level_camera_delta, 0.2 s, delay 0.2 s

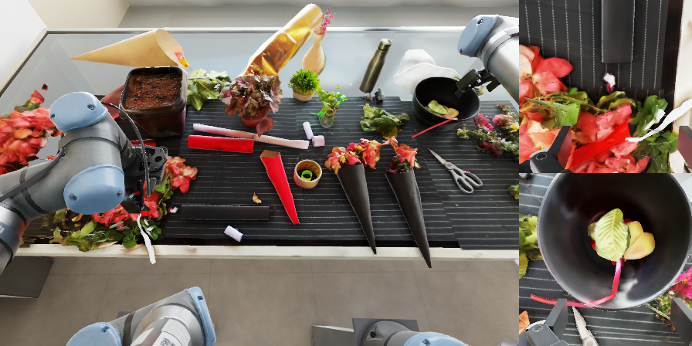R 649 543 600, 9 98 19, 98 -12 14, 88. L -299 601 288, 0 100 0, -1 0 -100, 88. Camera 744, -1 86 50, 100 1 0

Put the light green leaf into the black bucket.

done
